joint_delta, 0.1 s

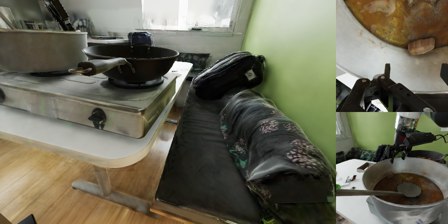R joints -3 12 38 -117 -36 139 64, 566 317 282, 36 -6 -93, 13 99 -2, 76. Camera 259 -478 287, 71 50 -50, 60 -80 5

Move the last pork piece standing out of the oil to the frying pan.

R532552487530448500549500
